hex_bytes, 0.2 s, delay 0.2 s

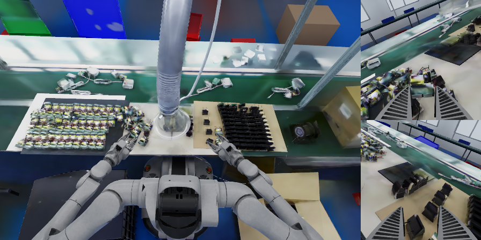R 221 1148 609, -44 44 78, 75 -30 59, 62. L -259 1138 611, 33 44 84, 82 30 -48, 42. Camera 1245, 2 84 54, 100 -2 0

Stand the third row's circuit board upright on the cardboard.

83877E7F689886C6DF72988892D82477987E939B39
